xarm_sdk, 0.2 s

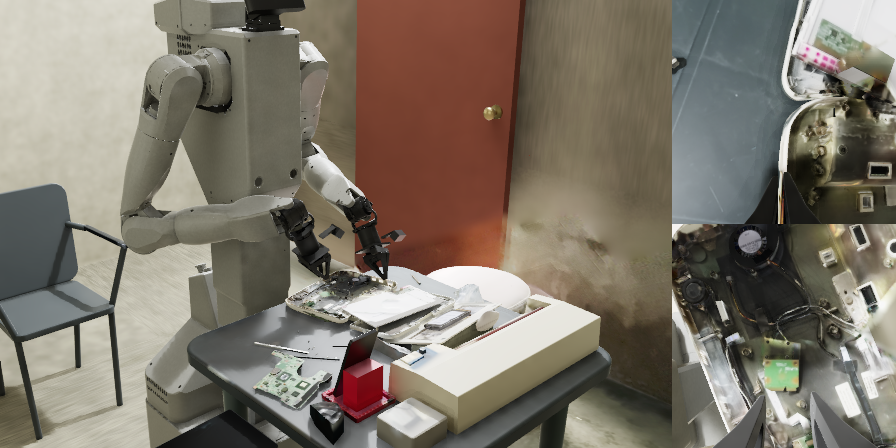R 282 32 74, 8 42 -90, 98 -20 -1, 27. L 340 216 32, 61 -8 -79, 23 -94 27, 3. Camera 1668 -1191 894, -69 64 -34, 68 74 0
right.set_servo_cartesian([282.2, 32.5, 74.0, -179.6, -25.2, 78.1])
right.set_gripper_position(258)
left.set_servo_cartesian([339.9, 216.1, 32.2, 161.1, -33.3, 24.2])
left.set_gripper_position(32)

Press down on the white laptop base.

right.set_servo_cartesian([283.5, 35.4, 55.6, -178.9, -26.8, 79.4])
right.set_gripper_position(404)
left.set_servo_cartesian([339.9, 215.9, 32.2, 161.1, -33.3, 24.2])
left.set_gripper_position(0)
